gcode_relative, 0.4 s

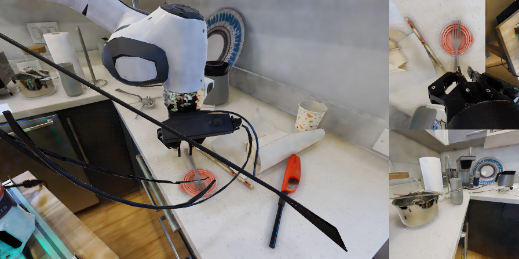R 390 -347 61, 11 13 -99, -73 68 1, 28. Camera 71 -605 410, 68 47 -56, 56 -83 -2

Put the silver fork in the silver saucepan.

G91 G1 X0.1 Y-2.1 Z-2.6 A0.0 B0.1 C-0.1 S27.8
